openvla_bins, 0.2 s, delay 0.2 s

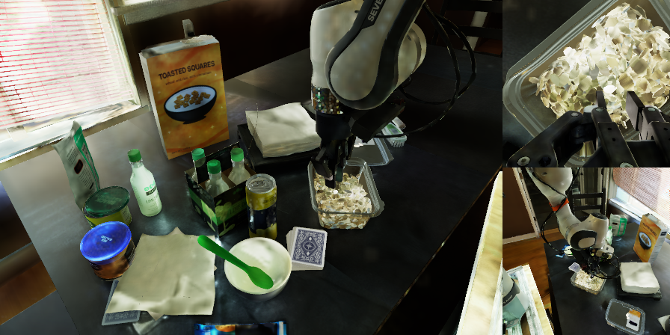R 179 25 707, 13 83 54, -67 47 -57, 26. Camera 533, -5 -80 -60

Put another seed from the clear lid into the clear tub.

144 104 160 136 157 153 75
